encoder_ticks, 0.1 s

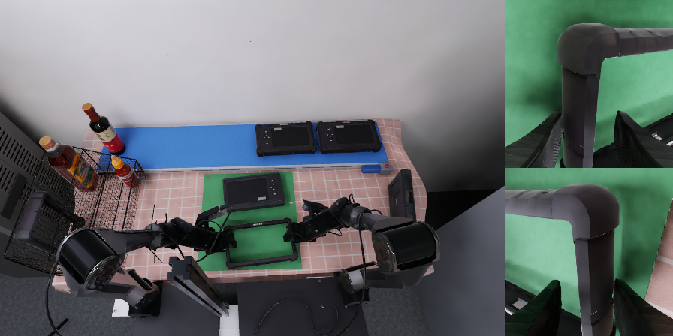R joints 10 83 -19 58 40 -42, 148 -140 40, -4 56 -82, 5 -82 -57, 37. L joints -42 85 -21 -87 24 33, 134 62 40, 4 -55 -84, 5 -83 55, 37. Camera -140 -20 965, 51 -1 -86, -5 -100 -2
2159,2991,1834,2707,2505,1574,37,1569,3010,1808,1058,2316,2426,37

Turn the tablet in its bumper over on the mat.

2154,2988,1834,2674,2489,1590,37,1575,3011,1810,1087,2312,2407,37
